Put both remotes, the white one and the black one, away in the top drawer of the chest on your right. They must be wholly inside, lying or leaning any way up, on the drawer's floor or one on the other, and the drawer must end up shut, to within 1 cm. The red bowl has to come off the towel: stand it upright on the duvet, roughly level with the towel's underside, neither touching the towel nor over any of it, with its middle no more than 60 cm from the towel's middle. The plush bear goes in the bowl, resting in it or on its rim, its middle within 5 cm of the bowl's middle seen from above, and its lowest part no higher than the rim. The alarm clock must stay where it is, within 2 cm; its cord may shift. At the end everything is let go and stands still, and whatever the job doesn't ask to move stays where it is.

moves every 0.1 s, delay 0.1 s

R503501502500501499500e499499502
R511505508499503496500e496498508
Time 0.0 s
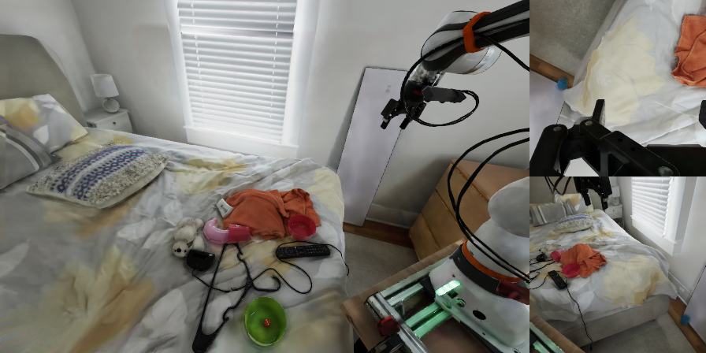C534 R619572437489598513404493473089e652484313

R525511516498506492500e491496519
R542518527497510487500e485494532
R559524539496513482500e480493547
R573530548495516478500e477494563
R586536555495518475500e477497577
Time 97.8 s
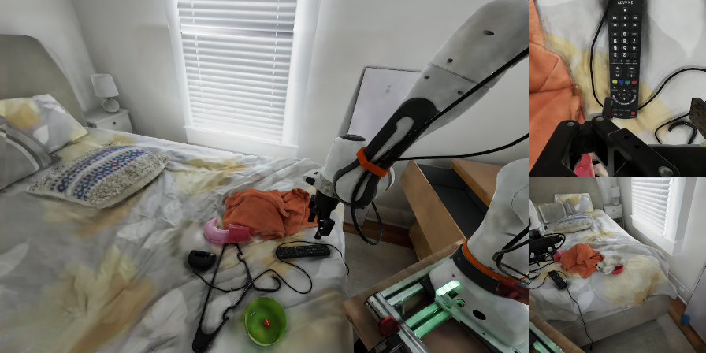C534 R546643376487599496513498401076e613489343

R505500501
R505500501
R505499501
R503499500
R502498500
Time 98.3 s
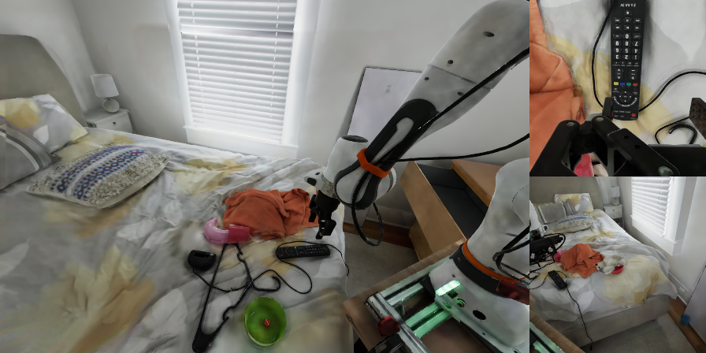C534 R548644377486599498515500401076e613489343

R500498500
R500497500
R500497500
R500497500
R500498500
R500498499
hold
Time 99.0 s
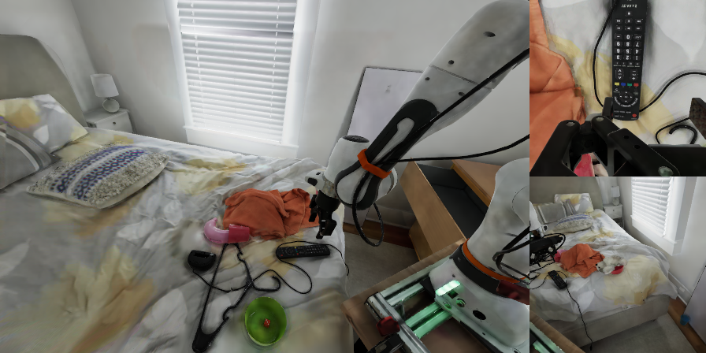C534 R548644377486599498515500401076e613489343

hold
hold
hold
hold
R498515501
R496530503
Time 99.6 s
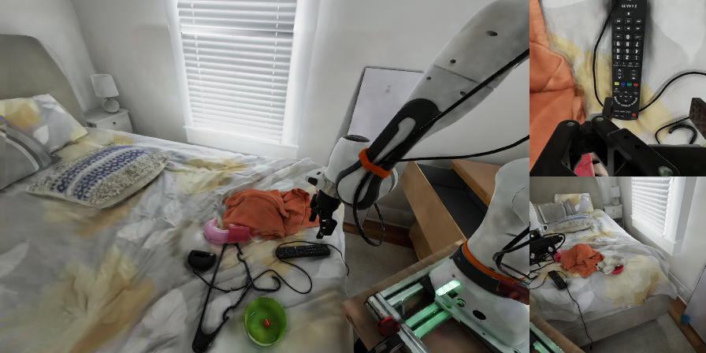C534 R548643377486599498515500401076e613489343

R495537505
R492549508501499499492
R488556511501499499492
R486554511500500499493
R485557510
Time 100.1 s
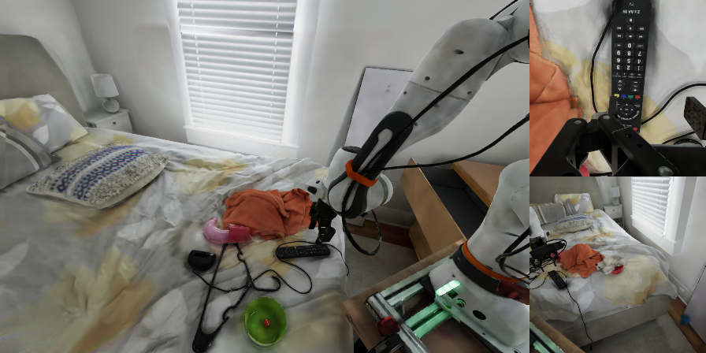C534 R549653377486599499516501401067e605494348

R484558510
R484554509
R484550506
R484547504
R484541502
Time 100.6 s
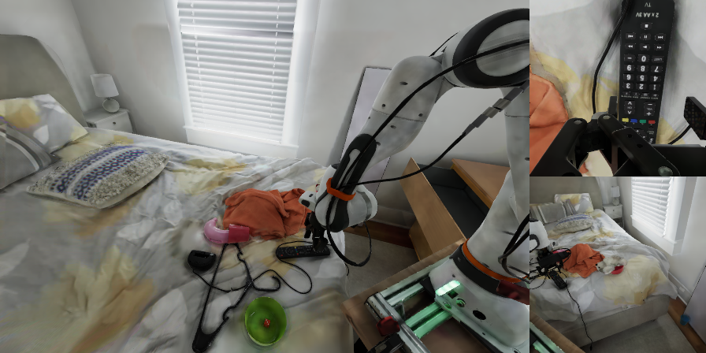C534 R547668380488599499516501401067e594505358

R485536501
R487529501
R488524502
R490518502
R490514502
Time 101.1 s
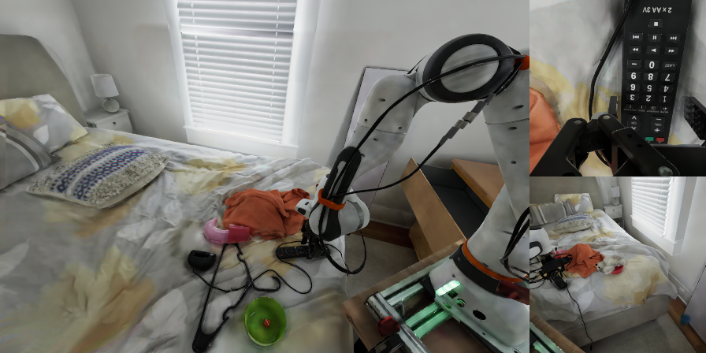C534 R545677380488599498515500401067e589513363

R491512501
R491510501
R492510500
R492510500
R494510501
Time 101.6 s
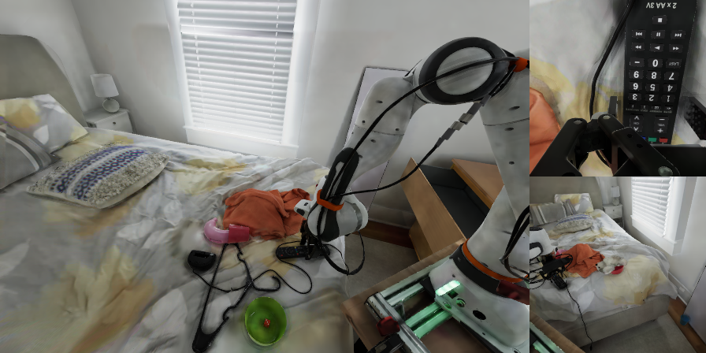C534 R544678380487599498515500401067e589514364

R496508501
R498505501
R499501500500499500491
R499499500500499500491
R500497499500499500493
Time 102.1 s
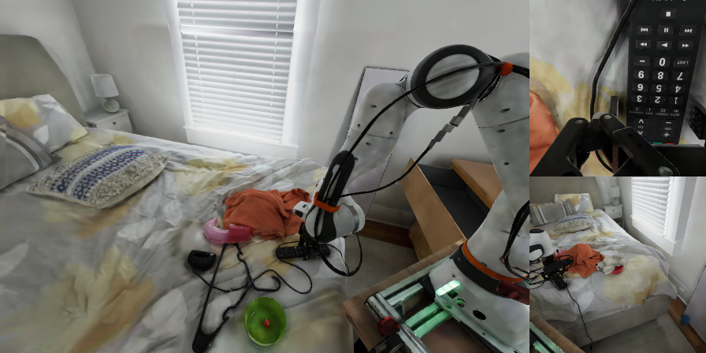C534 R543680380486599498515500401062e588517367

R503496499
R503496498
R503496499
R503496499
R503496499
R503496499
R503496499
R503496499500500500460
R503496499500500500460
R503494498500500500460
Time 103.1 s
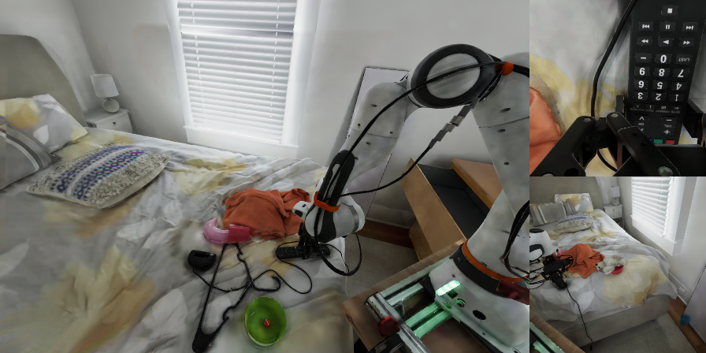C534 R543680380486599498515500401053e588517367

R504493498500500499460
R504494498500500499460
R504493498500500499460
R504493498
R504493498
R504493498
R504493498
R503488498
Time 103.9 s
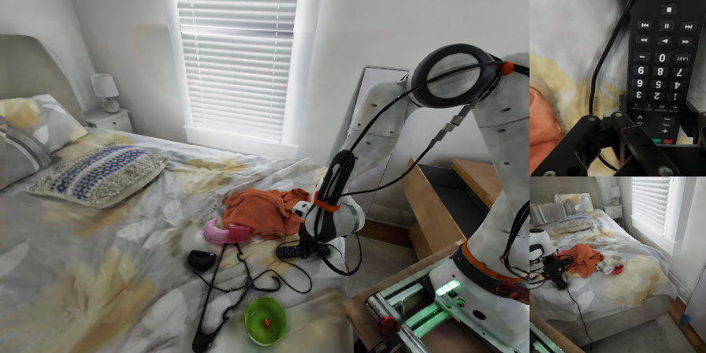C534 R543680380486599498516500401051e588516366

R503484498
R502473498
R501464499
R501447499
R502432498
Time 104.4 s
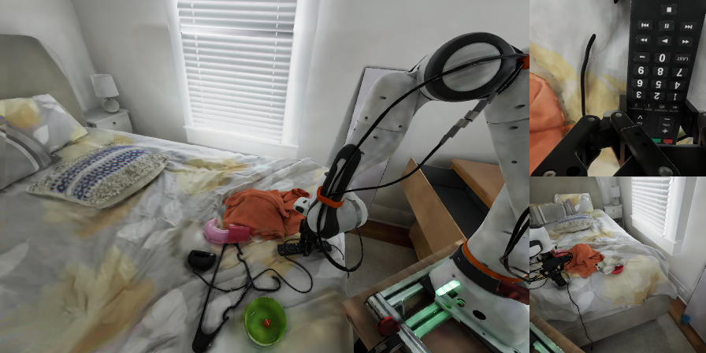C534 R543674381487599498518501402050e591510361

R502420496
R503413494
R504411492
R506411492
R508437493499503501490
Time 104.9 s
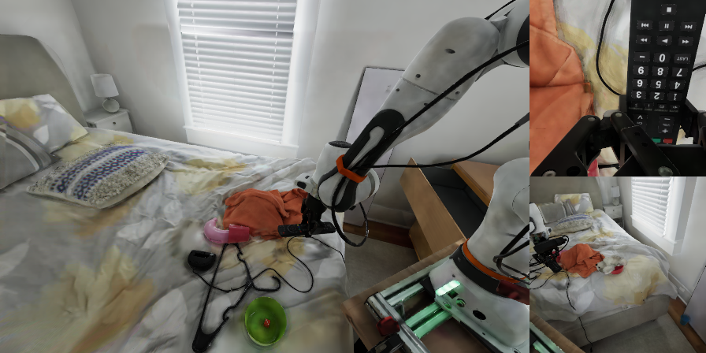C534 R541647382487599499518501402050e605493345

R508462494499503501490
R507485495
R504498498
R501502500
R499502502
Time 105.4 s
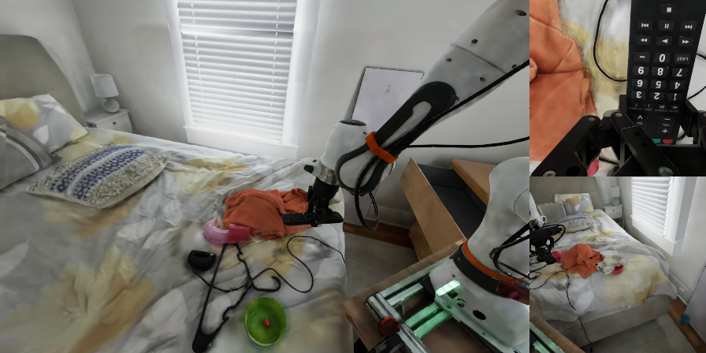C534 R544634379486599498517500402050e620486340

R498501502
R498501502
R498501502
R498501502
R498501502
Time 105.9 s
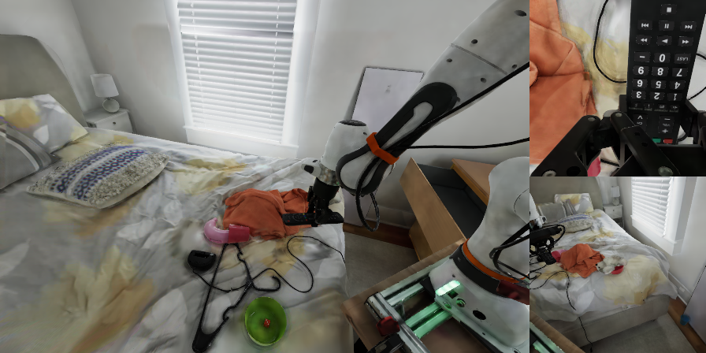C534 R544634379486599498516500401050e620486340

R497501502
R497501502
R497501502
R498501501
hold
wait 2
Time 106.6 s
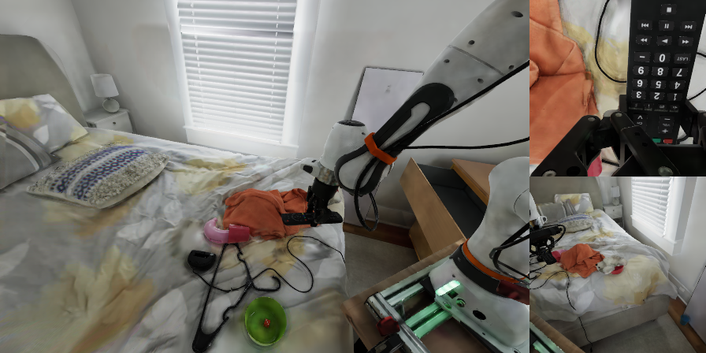C534 R543634380486599498516500401050e619486340

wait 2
R500499502e500500501
R501499510500502500490e499501503
R503499523500506500490e498502506
R507499540500510500490e496503511
R511499557500514499490e495505517
R517499571500517499490e494506522
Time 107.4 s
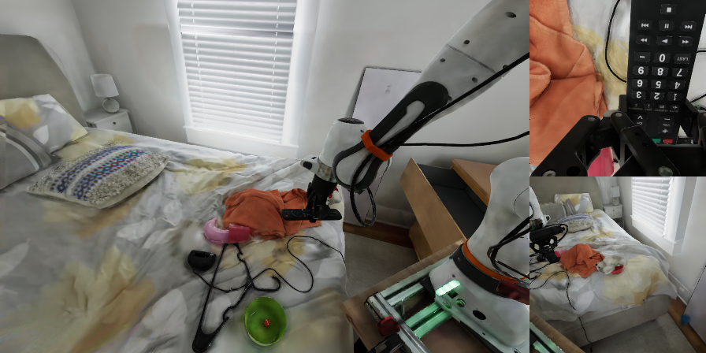C534 R544634386486599500510501400050e619487342

R523500583500520499490e494508527
R531500592499522499490e495510532
R540501600499525499490e497512537
R552502606499527499490e500513542
R565503610499529500490e505515546
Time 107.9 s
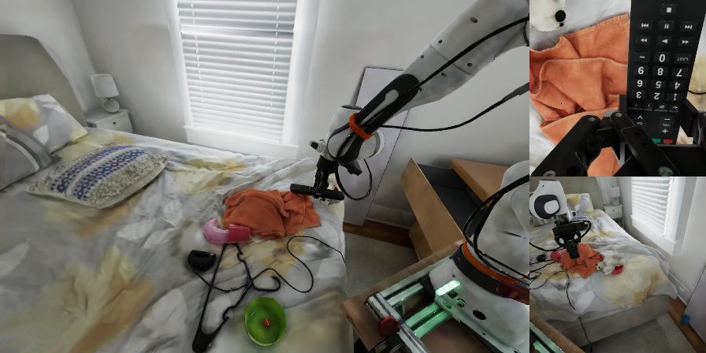C534 R557632420487599504482502402050e619489352

R580504611499531500490e511517549
R595504610499533500490e519519551
R568504575499523500490e515514538
R578505571499524500490e521516538
R592505570499526501490e528517538
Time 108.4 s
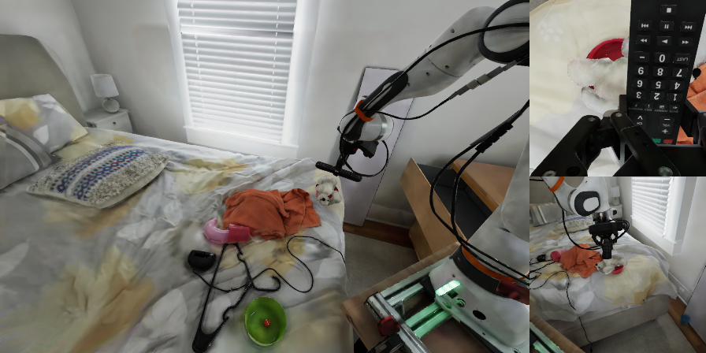C534 R591633459491599509447503415050e624494367

R621504575499531502490e540520542
R596503556499523501490e533516532
R610504551499525501490e540518531
R620505543499527502490e546520529
R643505539499531503490e556523528
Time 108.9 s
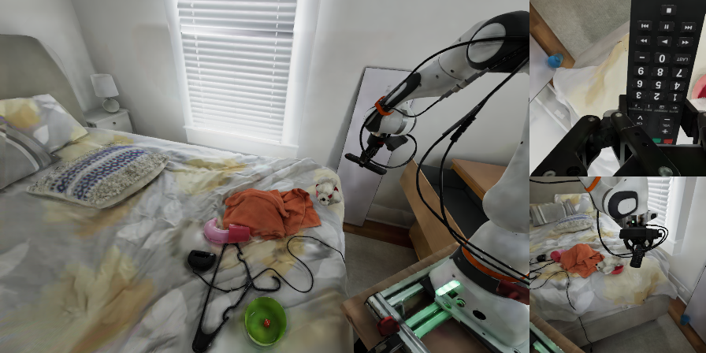C534 R633634481495599512422503438050e637499379

R610504527499523502490e545518520
R619505518499524502490e550519517
R623505508500525503490e554520512
R640505498500529503490e562522507
R606504497500521502490e548518504
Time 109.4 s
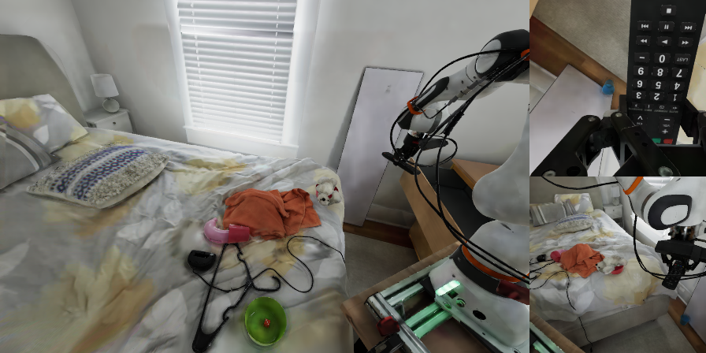C534 R685635488499599513405503469050e655506385

R609504488501521502490e550518500
R606504481501522503490e549519496
R615503471501524503490e553520491
R619503462501524503490e555520487
R611503458501522502490e552520484
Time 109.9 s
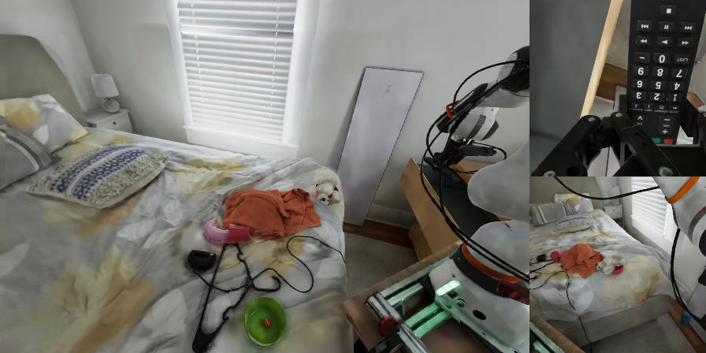C534 R732636477502599512400502499050e674512384

R593503461502519502490e545518484
R571503468502516502490e536515485
R549502478502512503490e527513488
R529500489502508502490e518509492
R513499500502504502490e510506496
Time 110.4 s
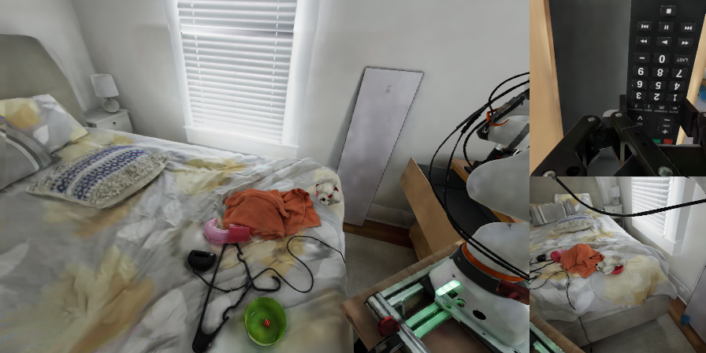C534 R765638460505599512402502520050e688516378

R502498505501502502490
R497498507
R497498506
R498499505
R499499504
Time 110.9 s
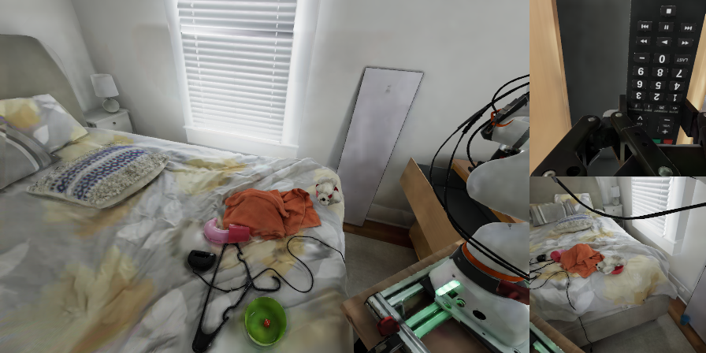C534 R768638459504599512403501524050e690518378

R499499503
hold
hold
hold
hold
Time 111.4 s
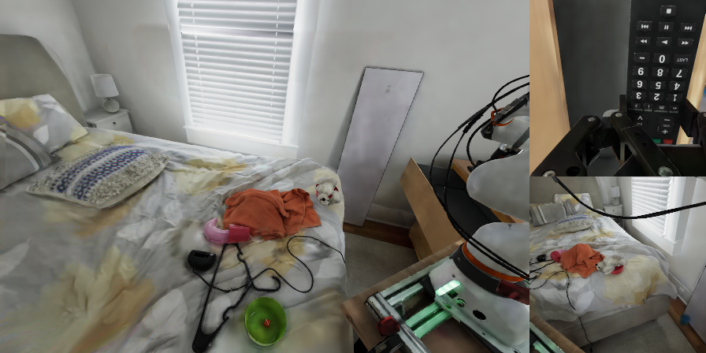C534 R768637460503599513403500524050e690518377

hold
R500515500
R500530500
R501542501
R503550502
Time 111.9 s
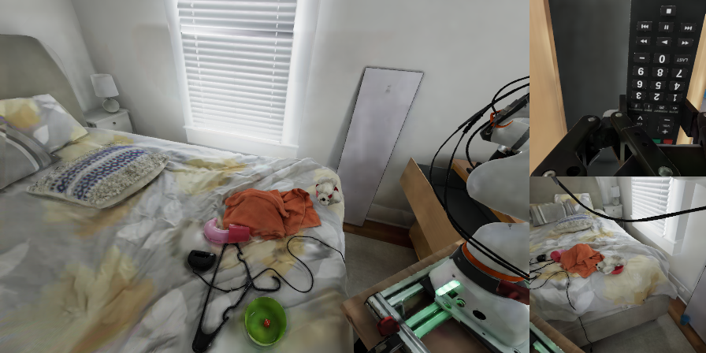C534 R767641459502599512403499524050e691520378

R504552504
R505550504502500498490
R506549505502500498490
R506548505502499498490
R506547506503499498490
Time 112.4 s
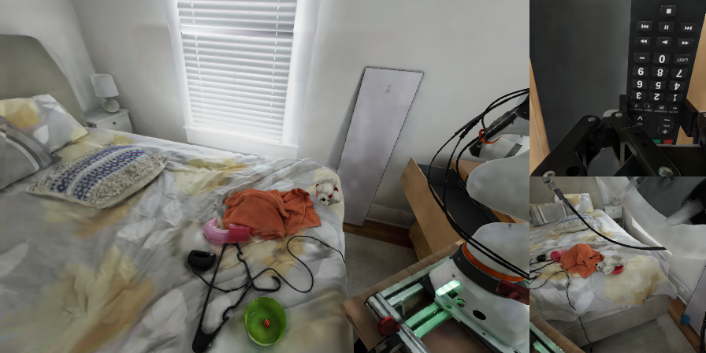C534 R767660459502599511403499525050e695530382

R506548506503499498490
R507548505502499498490
R507548505502499498490
R507548506502499497490
R507549506503498497490
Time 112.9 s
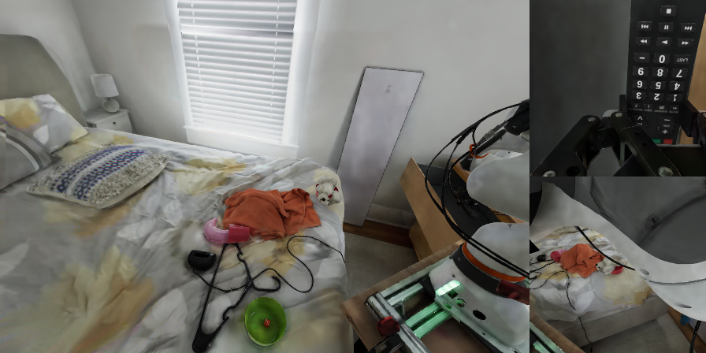C534 R766678459501599511403498525050e699543385

R507549506503498497490
R507549506502498498490
R507550506502498498490
R508549507502498497490
R508547507503498497490
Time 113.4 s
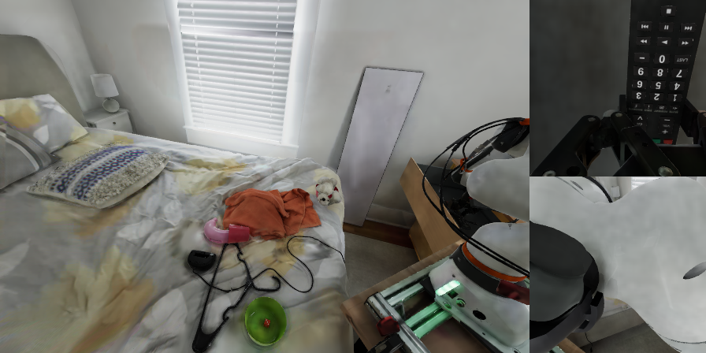C534 R766696458501599511403498526050e700558386

R508544507503498497490
R508536507503498497490
R508528507503498497490
R508519507503498497490
R507513507502497497490
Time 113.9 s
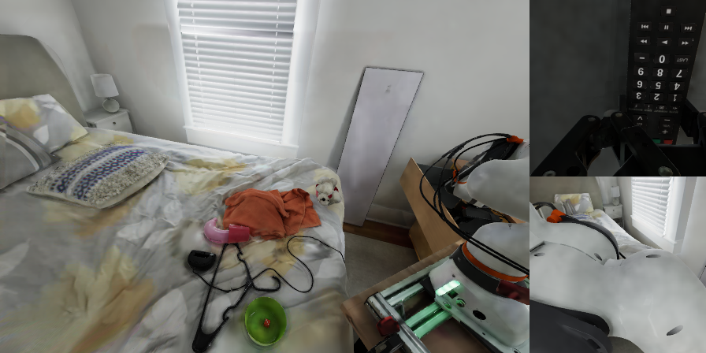C534 R766711458501599511404498526050e700572386

R506507507502497497518
R505504506502497498518
R504502505501497498518
R503501503501497498513
R501502502501497499500
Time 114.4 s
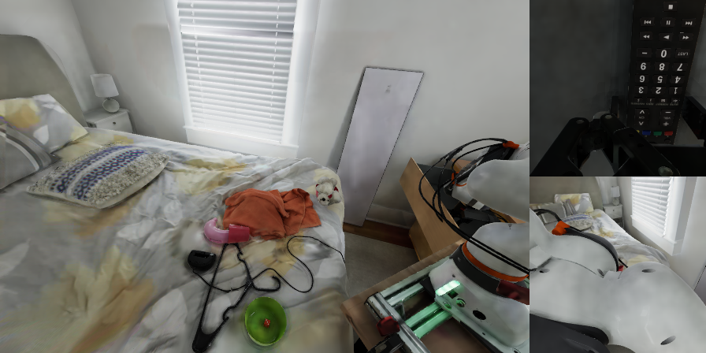C534 R768713460503599513404499526067e700577386

R500502501500497499500
R500503501
R500502500
hold
hold
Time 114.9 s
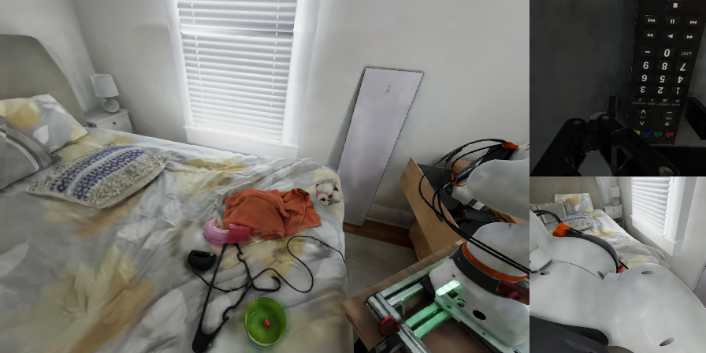C534 R768713460503599513403500524069e700578386

hold
hold
R500495501
R500492501
R500478500
R500465499
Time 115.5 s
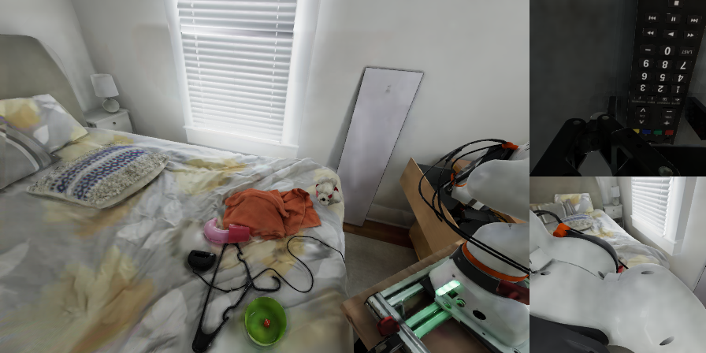C534 R768713460503599513403500524069e700577386

R499447497500501500482
R496434494499501501482
R492426490498501502484
R489423487498501502493
R486423483497501503500
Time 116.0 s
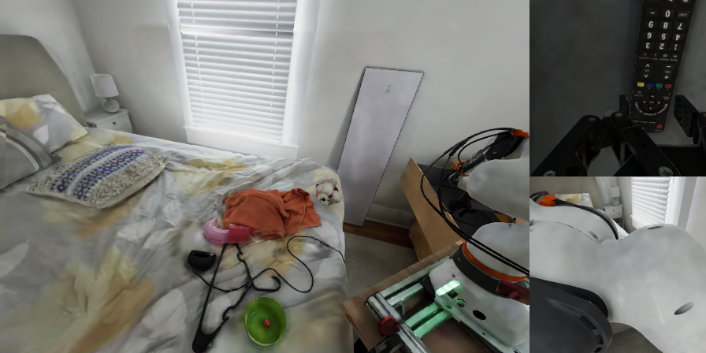C534 R772696465506599516403502523050e700564387

R484424481497501503500
R483425479496501504500
R483426478496501504500
R483426478496501504500
R483427478496502503500
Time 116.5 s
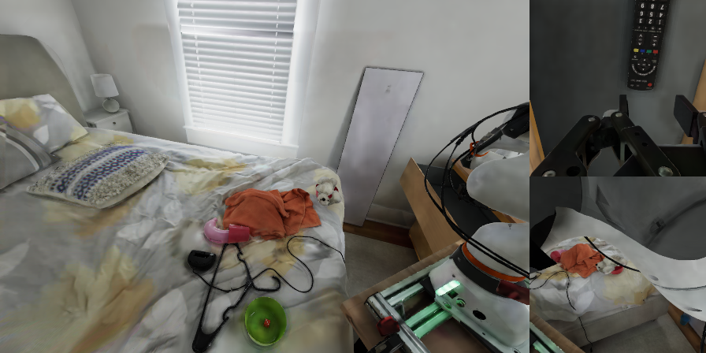C534 R772670465506598516403502523050e699543385

R484447479497502503500
R484468479497502503500
R484486480497502503500
R486496482497502503500
R488499484497502503500
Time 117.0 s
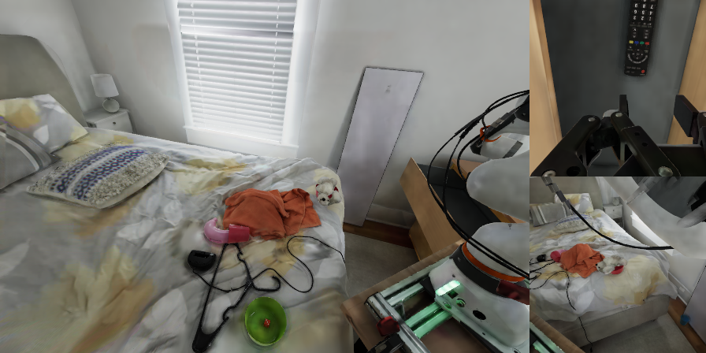C534 R771655464505599516403502522050e696530382

R490497486497502502500
R491495488498502502500
R492495491498502502500
R493496495
R496498498
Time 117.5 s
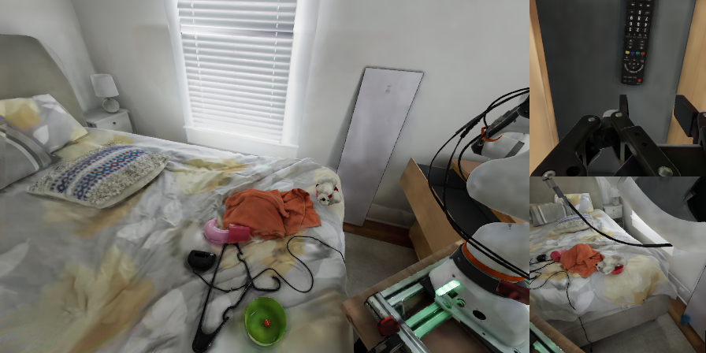C534 R769655461504599514403501523050e695528381

R498501500
R500502501
R501503501
R502502502
R503502502
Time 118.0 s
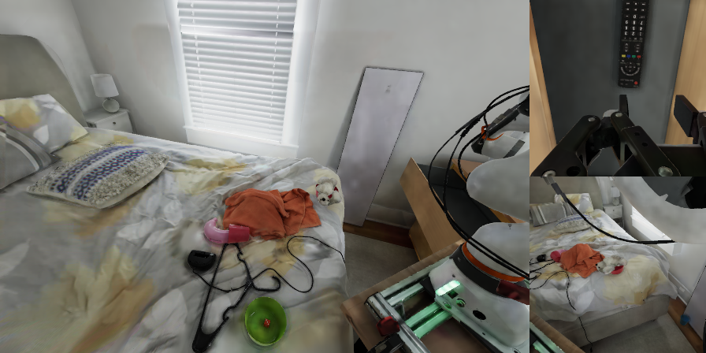C534 R768654460503599513403500524050e694527381

R502502502
R502502502
R502502503
R502502503
R502502503
R502502503
R502502503
R502502503
R502501502
R502501502
R502500501
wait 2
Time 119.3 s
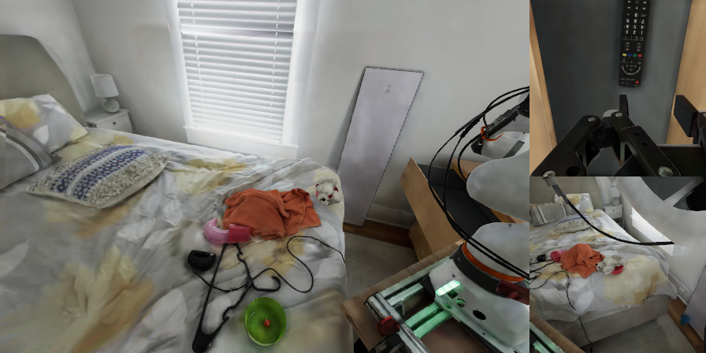C534 R768655460503599513403500524050e694528381

hold
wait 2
R485502499498500495492
R471503499495501490492
R459504498493501486494
R448502496491501484493
